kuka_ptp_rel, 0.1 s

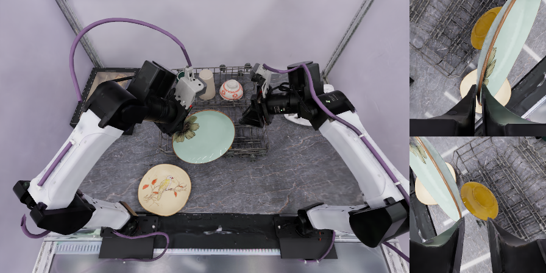R joints 19 77 80 -44 -43 -17, 276 -86 297, 28 84 -47, 89 -41 -21, 30. L joints -41 82 104 -75 2 8, 230 103 321, 42 -43 -80, -75 -65 -4, 5. Camera -109 15 853, 49 3 -87, 1 -100 -3

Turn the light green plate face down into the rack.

R: PTP_REL {A1 -0.22, A2 1.74, A3 2.60, A4 -2.20, A5 -0.97, A6 -2.87}
R: GRIP(29.8)
L: PTP_REL {A1 0.20, A2 0.07, A3 -0.08, A4 0.01, A5 0.26, A6 0.25}
L: GRIP(0.0)
